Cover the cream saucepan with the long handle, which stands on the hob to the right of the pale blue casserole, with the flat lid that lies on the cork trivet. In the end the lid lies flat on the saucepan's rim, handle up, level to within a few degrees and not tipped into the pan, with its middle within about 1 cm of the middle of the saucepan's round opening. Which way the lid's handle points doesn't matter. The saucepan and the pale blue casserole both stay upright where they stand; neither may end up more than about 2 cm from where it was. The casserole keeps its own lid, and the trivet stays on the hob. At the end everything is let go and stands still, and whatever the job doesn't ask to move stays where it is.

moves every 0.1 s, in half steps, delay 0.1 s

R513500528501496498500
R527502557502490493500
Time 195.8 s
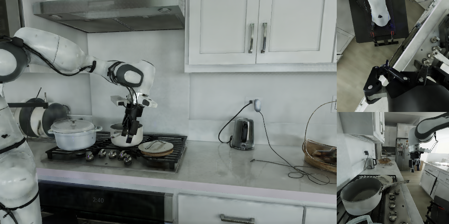C510 R452570483471595492459495591087e378489416

R548502603505484488500
R565504640508476483500
R579506659508474481500
R587508666508472481500
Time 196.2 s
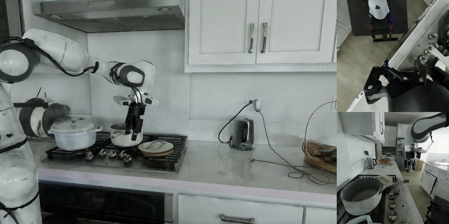C510 R456570496477597494453494588087e383490421

R593510666506470482500
R595510667506470482500
R595514667508470481500
R594518670508472481500
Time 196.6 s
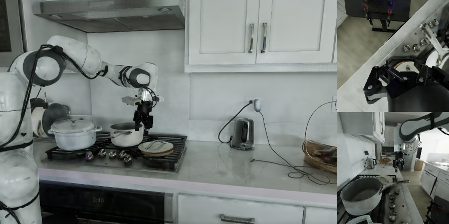C510 R467573519486599496441495580087e395493433

R588522655508474481500
R581524644506476482500
R570522616505480486500
R558518595505482488500
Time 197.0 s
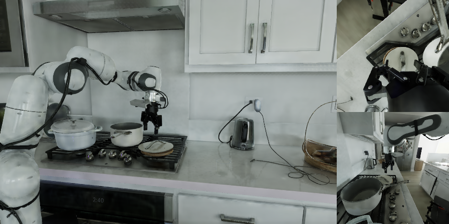C510 R476577540495600498431498573087e407500445

R546512566504488491500
R537504548504490491500
R526496530502492493500
R520492522502494493500
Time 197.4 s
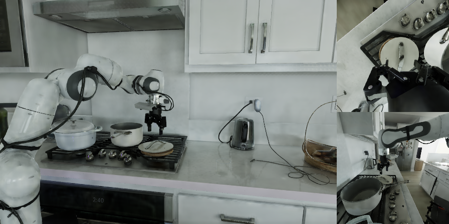C510 R481581548497600499428499569087e412506451

R514490515500496494500
R513490511500496494500
R511492512501496496500
R511494510
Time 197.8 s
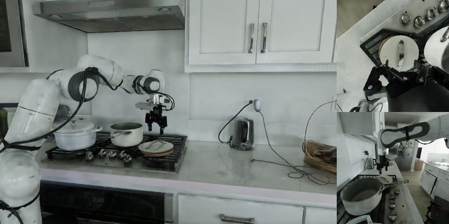C510 R482580549498600500427499568087e412506452

R511494510
R508498506
R505500505
hold
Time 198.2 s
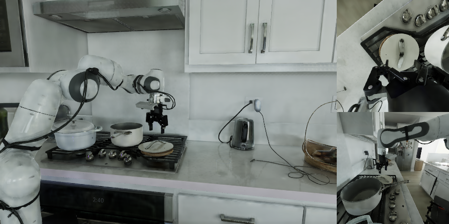C510 R483579551500600500426500567087e413507453

hold
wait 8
R494518502500502500500
R491536504500504500500
R491560504500508500500
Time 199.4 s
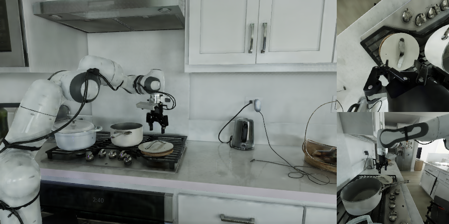C510 R483580551500600500426500567087e413507454

R491576504499510498500
R492576502499512498500
R493570498499512498500
R495552495499510498500
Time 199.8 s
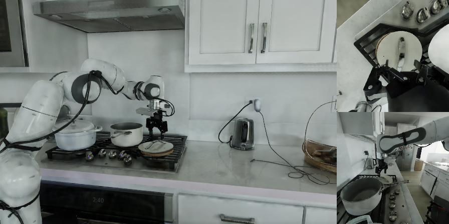C510 R483589553499600500427500569087e414508454

R496538493499508498500
R498524492499506498500
R498516492499506498500
R500512494501506498460
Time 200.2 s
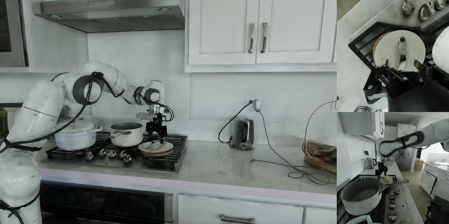C510 R482595553499600500428499570087e414509455

R500510494501506498460
R500508492499506498460
R500508492499506498460
R500506492499506498460
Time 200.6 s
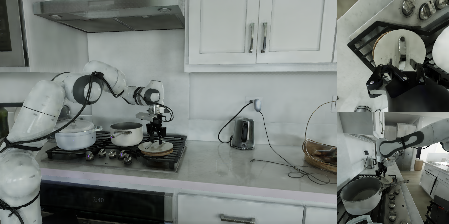C510 R482595553499600500428499570060e414509455

R498506492499504498460
R496502493499504498460
R497498495499502498464
R497494495499500498473
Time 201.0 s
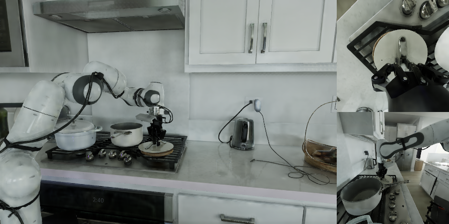C510 R483597553500600500430500571024e414509455

R498494494500500500479
R498494494500500500479
R499494496500500500479
R499494498
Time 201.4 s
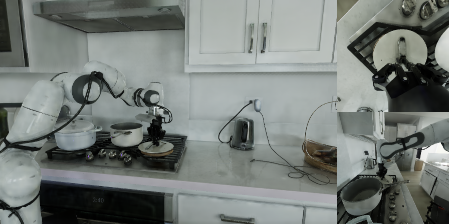C510 R482597552500600500430500571021e414509455

R498494501
R501494502
R501494502
R501494502
R501494502
R501496502
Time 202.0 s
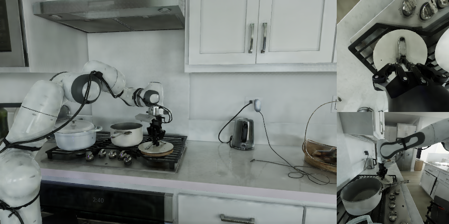C510 R482596552500600499430500572021e414508455

R501496502
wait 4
R502482499
R506466498
R509430496
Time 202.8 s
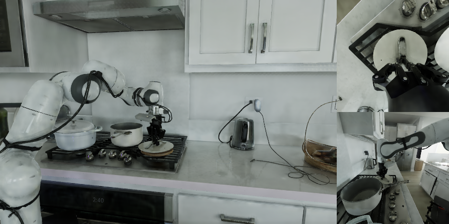C510 R482595552501600500430500572021e413508454

R510400491
R502366493
R496344499
R473342515
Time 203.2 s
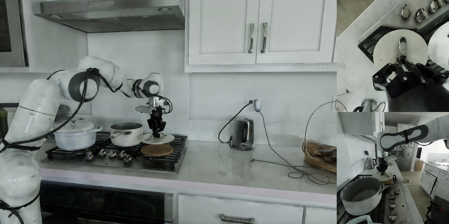C510 R483581551502600500431501572020e412506453

R449350536
R417380561
R395410579
R380450593
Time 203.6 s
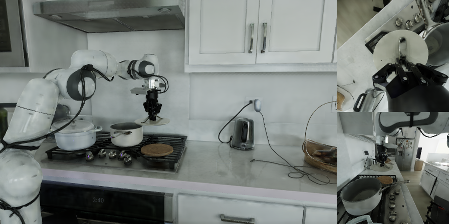C510 R475558554502600500430501571020e409506454

R377480600
R380514602
R386536600
R400552590
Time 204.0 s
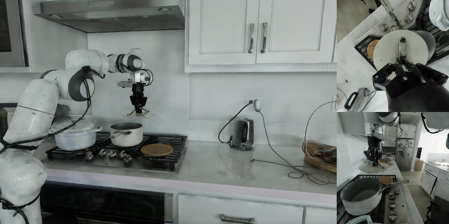C510 R454552567501600501429500571020e404507459

R413560580
R437560566
R457558559
R479554545
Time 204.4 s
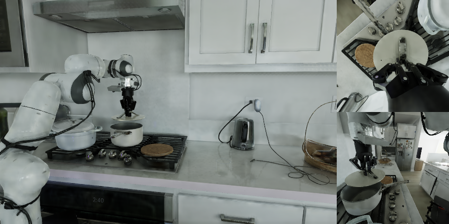C510 R438560577500600499429501571020e401510465

R490550534
R498544523
R500538516
R501530512
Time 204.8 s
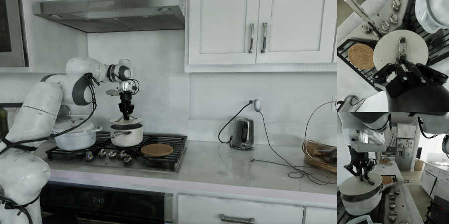C510 R435566581499600499429500571020e401511467

R503524510
R503518510
R503514510
R504512509
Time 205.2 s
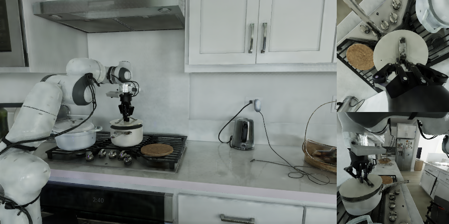C510 R435568581499600499429500571020e401512467

R504512509
R504512507
R502512508
R502510506
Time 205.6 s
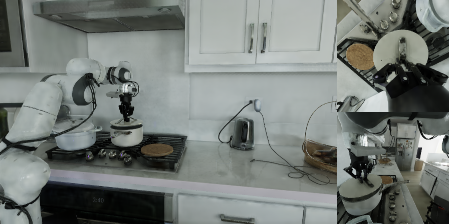C510 R435569582500600500430501571020e401512467

R503506503
R502502501
hold
hold
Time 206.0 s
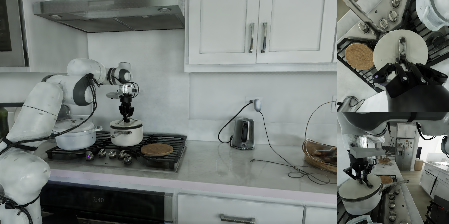C510 R435570582500600500430500571020e401512467

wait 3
R500504500
R499510498
R499514498
R499518496
R499518496
